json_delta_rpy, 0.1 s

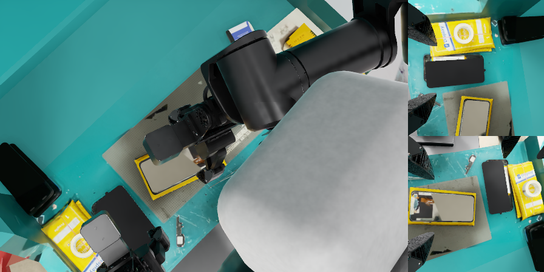R 265 40 122, 3 34 -94, 100 -8 0, 85. L 179 219 121, 35 0 -94, 0 -100 0, 77. Camera 136 86 1154, 13 -9 -99, -56 -83 0

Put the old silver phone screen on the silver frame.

{"done": true}
